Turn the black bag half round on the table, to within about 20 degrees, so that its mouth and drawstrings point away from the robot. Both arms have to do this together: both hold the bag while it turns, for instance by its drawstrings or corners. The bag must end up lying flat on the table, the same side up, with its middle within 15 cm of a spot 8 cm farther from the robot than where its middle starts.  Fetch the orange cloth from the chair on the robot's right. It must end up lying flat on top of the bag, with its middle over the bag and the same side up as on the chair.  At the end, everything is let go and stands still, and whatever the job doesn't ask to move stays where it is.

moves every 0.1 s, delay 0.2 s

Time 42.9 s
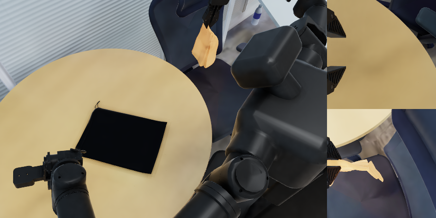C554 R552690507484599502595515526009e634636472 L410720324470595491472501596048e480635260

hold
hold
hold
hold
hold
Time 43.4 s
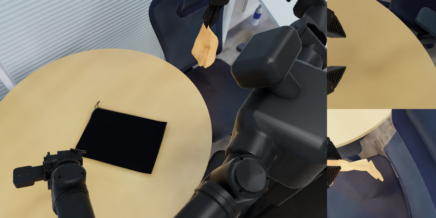C554 R552690507484599502595515526009e634636472 L410720324470595491472501596048e480635260

hold
hold
hold
hold
hold
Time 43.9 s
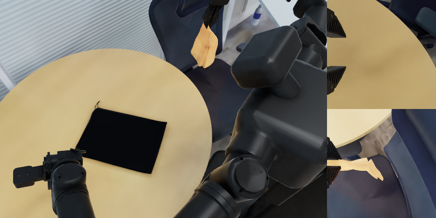C554 R552690507484599502595515526009e634636472 L410720324470595491472501596048e480635260

hold
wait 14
R494500495499500502492
R487499490499499504492
R479499483498499506492
R473500479498499507492
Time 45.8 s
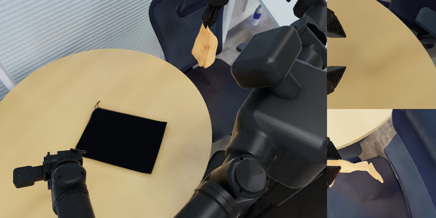C554 R550690506482598502595517526009e634636472 L410720324470595491472501596048e480635260

R472500477498498507492
R472500477497498507492
R471500477497499508492
R470500477498499508492e497504501
R481501484499499505492
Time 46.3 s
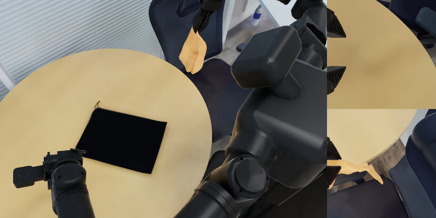C554 R536689496470595498592530527009e633638473 L410720324470595491472501596048e480635260

R481501483498498505492
R475500480498499507492
R470500475497498508492
R481501482498498505492
R480501483498499505492
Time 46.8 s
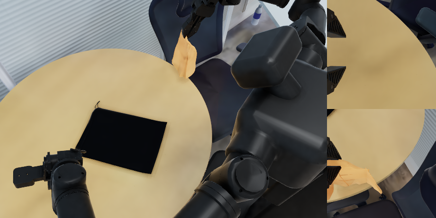C554 R525688488459591495587540527009e631640473 L410720324470595491472501596048e480635260

R475501481498499506492
R471501475497498508492
R480500482498499505492
R481501482498499505492e489520498
R475501480497499507492e486525496
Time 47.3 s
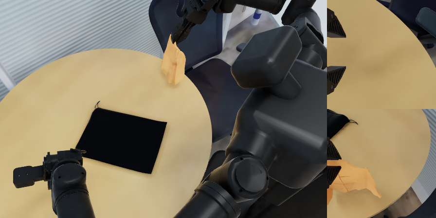C554 R512688477449585491581552527009e626647473 L410720324470595491472501596048e480635260

R471501475496498508492
R480500483498499505492
R480500482498499505492
R474500479498499507492
R471501474497498508492
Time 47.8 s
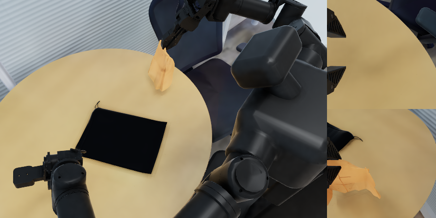C554 R500687469440579487575561526009e620656471 L410720324470595491472501596048e480635260

R480501482497498505492
R482501481498498504492e484517494
R477500477498497505492e481520492
R474501470497496505492
R483501481498498503492
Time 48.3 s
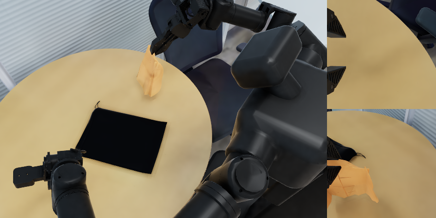C554 R488687459432572483567570526009e613664469 L410720324470595491472501596048e480635260

R486501479499497502492
R483501473500495502492
R480502465499493501492
R486502477499495501492
R487502478499496501492
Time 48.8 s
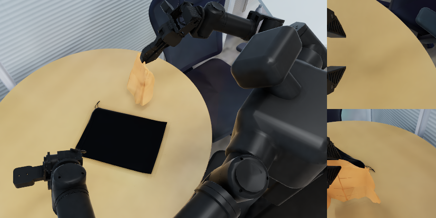C554 R479687447430568477562573529009e604670466 L410720324470595491472501596048e480635260

R484502473500495501492
R481502465499493500492
R487502476499495500492
R487502477500495501492e482507490
R484503473500495501492
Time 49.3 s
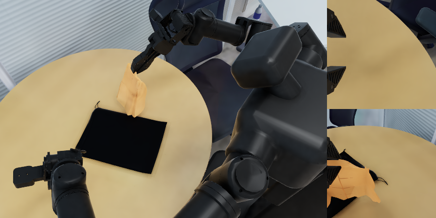C554 R471687433431566470558575533009e594673463 L410720324470595491472501596048e480635260

R481502466499493501492
R487502477499495500492
R487501477499496500492
R484502472500495501492
R482502465500493501492
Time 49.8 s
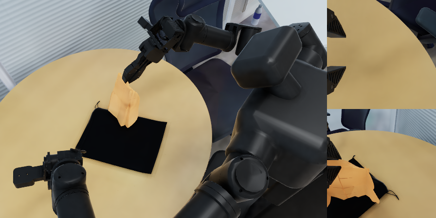C554 R464688422433565464554576537009e585675459 L410720324470595491472501596048e480635260

R488502476499495500492
R487501477499495500492
R483502473499494501492
R481502465499493501492e475501483
R488503477500496500492e483501487
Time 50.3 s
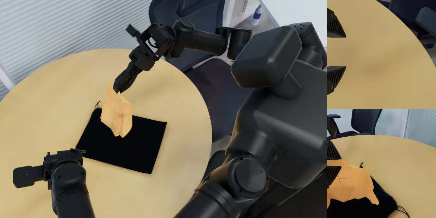C554 R456688408436564457549577541009e575675454 L410720324470595491472501596048e480635260

R488502476499496500492
R484502473500495501492
R482502466499493501492
R488502477499495500492
R487502478500495500492
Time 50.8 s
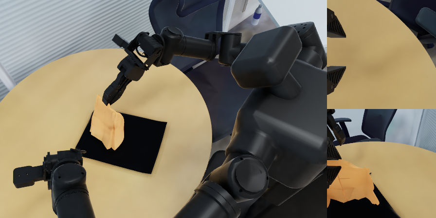C554 R448688395439562451544578545009e565673447 L410720324470595491472501596048e480635260

R484502472500494501492
R482501465499493501492e477482490
R488502477499496500492e485483497
R488503479501496500492
R484503473500495500492
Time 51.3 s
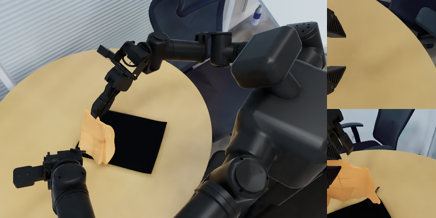C554 R440688381443560444538580547009e555668441 L410720324470595491472501596048e480635260

R482502466499493500492
R488502479500496500492
R492508486500496500492e489483495
R492514485499495501492e488482494
R503522502501497500492
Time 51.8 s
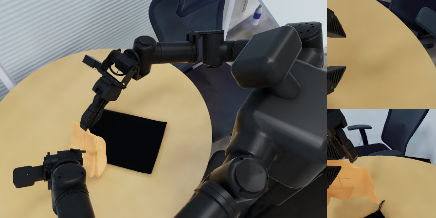C554 R434689370447560440534580549009e546661435 L410720324470595491472501596048e480635260

R515523517
R512518517
R514514516
R519512520e517503523
R517513522e516501522
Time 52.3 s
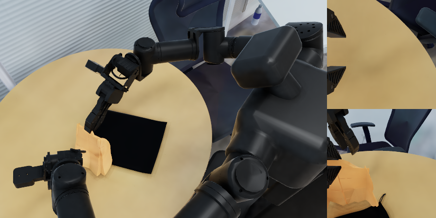C554 R436696372449559438532580550009e548660439 L410720324470595491472501596048e480635260

R516516522
R518516521
R517517520
R516519519
R518520520
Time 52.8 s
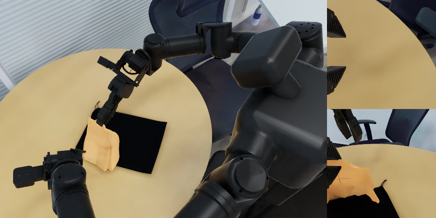C554 R444702383449559438532580550009e556662448 L410720324470595491472501596048e480635260

R515520519
R515521518
R517523518
R515523518
R515524516
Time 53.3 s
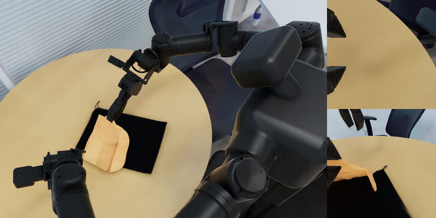C554 R451711392448559437531581550009e563665453 L410720324470595491472501596048e480635260

R516527516
R514527516
R513527514
R514529515
R513528514
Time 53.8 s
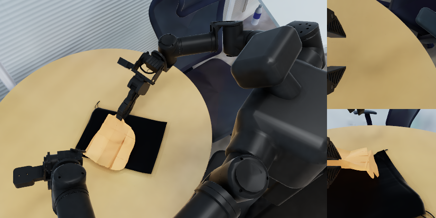C554 R457721400449559437531581550009e569667456 L410720324470595491472501596048e480635260

R513529514e506509497
R513531514
R510525511
R510518511
R512517512
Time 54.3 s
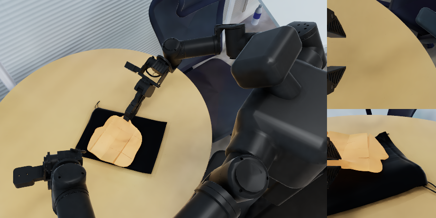C554 R462733407449559438531581550009e572670456 L410720324470595491472501596048e480635260

R512516512
R509510508
R505503502500499499514
R503501500500499499506
R501498498500500500517
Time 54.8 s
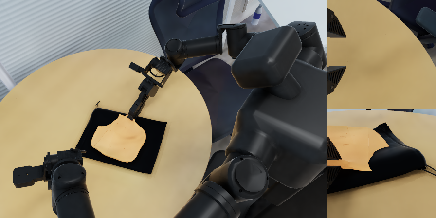C554 R466739412449559437531581550010e574671457 L410720324470595491472501596048e480635260

R500497497500500500513
R503495501500500500512
R506494506500500499506
R511487512500500499506
R514481516501500499505
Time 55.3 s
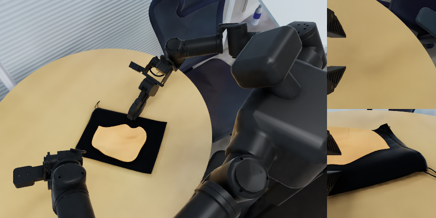C554 R466738412449559438531580551027e576670458 L410720324470595491472501596048e480635260

R516472517503501498508
R517465515504500497506
R513468511504500498507e515493510
R510476509503500499505e511496506
R506488501
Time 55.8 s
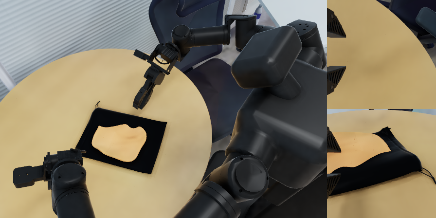C554 R473726419452565441535576554036e583666464 L410720324470595491472501596048e480635260

R503498501
R502501499
R502501499
hold
hold
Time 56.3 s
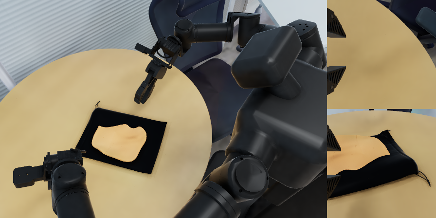C554 R475721421452566442535575556040e585665465 L410720324470595491472501596048e480635260

hold
hold
hold
hold
hold
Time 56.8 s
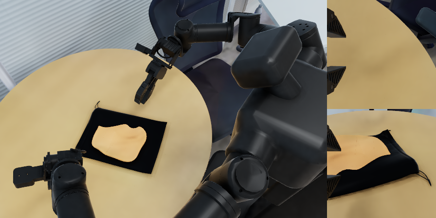C554 R475721421452566442536575556040e585665465 L410720324470595491472501596048e480635260

hold
hold
hold
hold
hold
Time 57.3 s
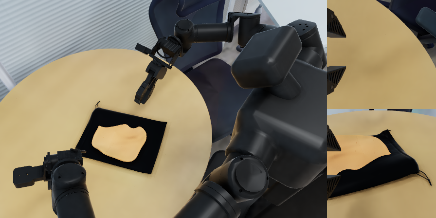C554 R476721421452566442536575556040e585665465 L410720324470595491472501596048e480635260

done
